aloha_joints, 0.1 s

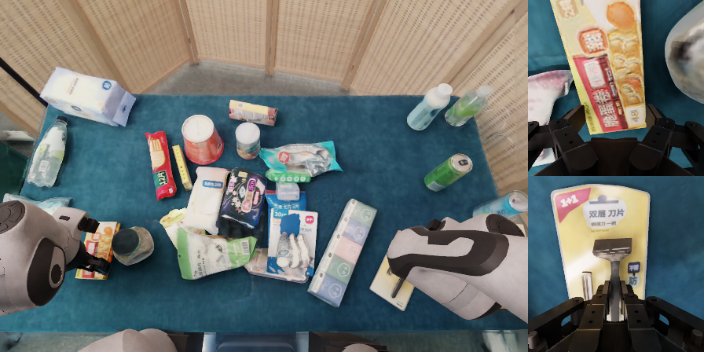R joints 16 2 -42 -171 6 165 -46, 241 -376 30, -12 7 -99, -51 -86 0, 10. L joints 35 1 10 -172 28 166 -20, 202 433 31, -14 2 -99, -13 -99 0, 69. Camera 147 2 851, 38 1 -93, 6 -100 2
[0.611, 0.023, 0.171, -3.000, 0.483, 2.905, -0.352, 0.81, 0.282, 0.029, -0.729, -2.991, 0.100, 2.872, -0.805, 0.12]

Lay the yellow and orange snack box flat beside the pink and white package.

[0.616, 0.072, 0.190, -2.988, 0.538, 2.947, -0.372, 0.81, 0.282, 0.029, -0.729, -2.991, 0.100, 2.872, -0.805, 0.00]
